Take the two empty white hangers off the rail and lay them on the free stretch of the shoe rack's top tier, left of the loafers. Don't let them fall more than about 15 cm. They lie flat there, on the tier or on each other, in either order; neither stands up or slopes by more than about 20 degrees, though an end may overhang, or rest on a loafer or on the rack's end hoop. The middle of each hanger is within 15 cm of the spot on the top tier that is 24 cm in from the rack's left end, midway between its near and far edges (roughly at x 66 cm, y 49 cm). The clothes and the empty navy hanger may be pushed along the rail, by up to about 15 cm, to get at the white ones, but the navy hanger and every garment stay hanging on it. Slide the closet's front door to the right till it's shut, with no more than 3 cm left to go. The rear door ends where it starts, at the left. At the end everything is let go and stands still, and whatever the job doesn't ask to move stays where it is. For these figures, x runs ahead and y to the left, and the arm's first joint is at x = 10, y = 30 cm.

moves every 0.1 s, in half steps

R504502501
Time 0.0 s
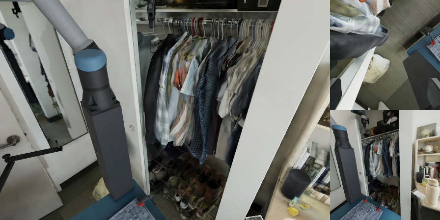C531 R485522481501600502501502400085

R518510505506496500500
R539522511512492498500
R566536518520488498500
R594552522530482495500
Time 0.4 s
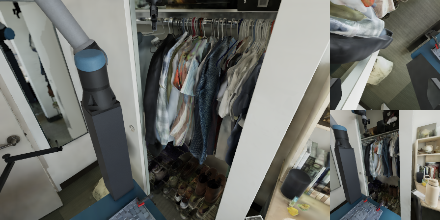C531 R489523482502600506504506400085

R621566522537476491500
R645576517544472485500
R665580507549468477500
R679582493553464468500
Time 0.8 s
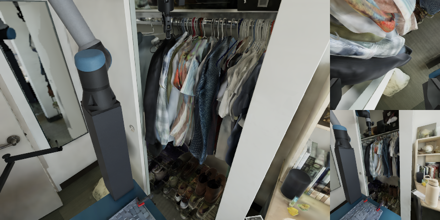C531 R506531485506597524516523404085

R687580476552462457500
R689576454551460447500
R685570435548460438500
R677562414543462429500
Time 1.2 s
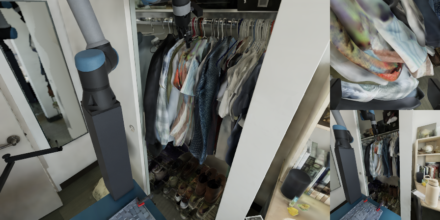C531 R529540481519587546537537415085

R662552398537464420500
R644542386529468416500
R622532378522472414500
R599522377514476414500
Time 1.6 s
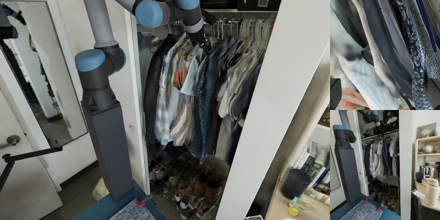C531 R547545468538570561561531427085

R577514379509482418500
R557508389504486424500
R540504403501490433500
R526502419499492446500
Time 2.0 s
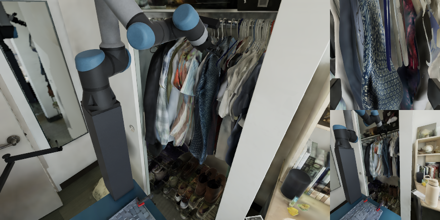C531 R556545455554553566572511432085

R516502441499496461500
R508504462499498475500
R502504479500498485500
R499506490500500494500
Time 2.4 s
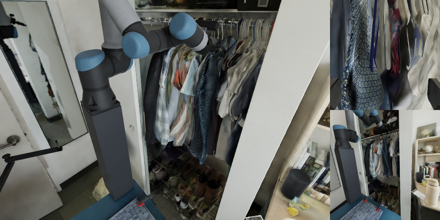C531 R557545449559546566574500433085

R499506496
R498506499
R498506501
R498504501
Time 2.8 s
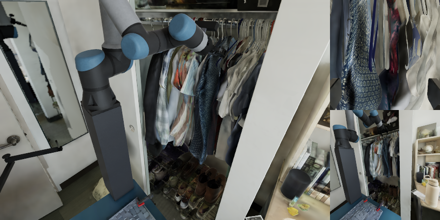C531 R557545449560545566574500433085

R498504501
hold
hold
hold
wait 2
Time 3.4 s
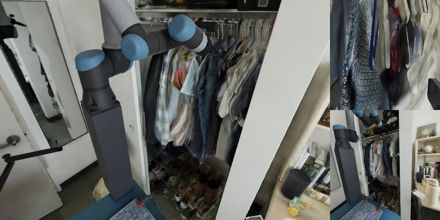C531 R557546449560545566574500433085

R506506507499500498460
R513512515501500498460
R519518522503500497460
R523524529
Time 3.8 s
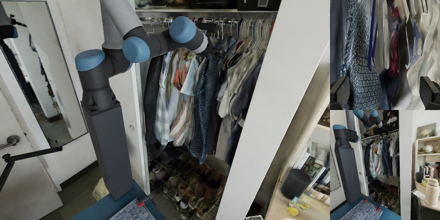C531 R558547450560545566574500433062

R526526532505498496460
R526524530505498494470
R528524531505498494480
R528524531505498494480
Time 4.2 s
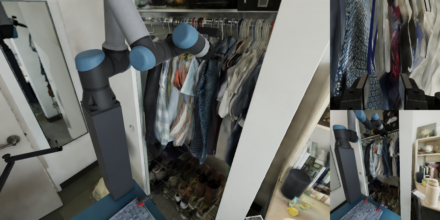C531 R561550453561542567574501433028

R528524531505500494494
R529524533505500494500
R531524533505500494500
R528524531505500494500
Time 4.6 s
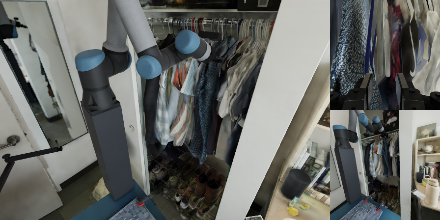C531 R565554457562540568574501433025

R528524531505498494500
R528524531505498494500
R529526533505498494500
R529526533505498494500
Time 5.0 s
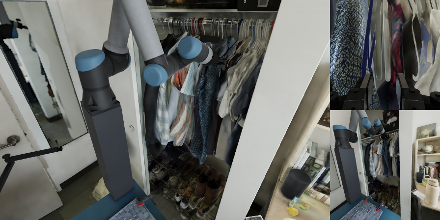C531 R568557460562537569574501433025

R529526533505500494500
R528524531503500495500
R528522531
R528518531
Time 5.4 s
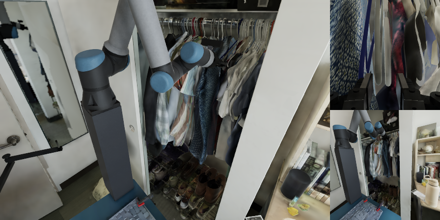C531 R571560464563535570574501433025

R526516530
R526514530
R523512527
R522510525
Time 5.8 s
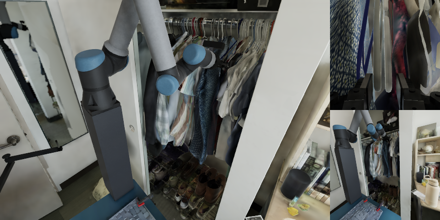C531 R574562467563535570574501433025

R519508523
R519508522
R516506518
R512506519
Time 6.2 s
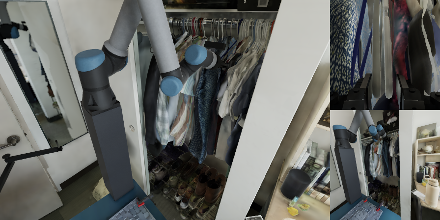C531 R576563469563535570574500433025

R510504518
R506504519
R505502517
R505502515
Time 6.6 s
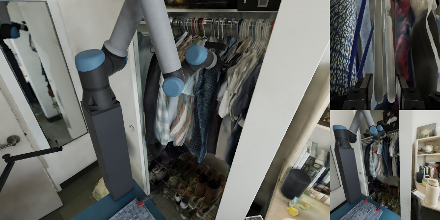C531 R577563471563535570574500433025

R505500515
R504500513
R504500513
R502500512
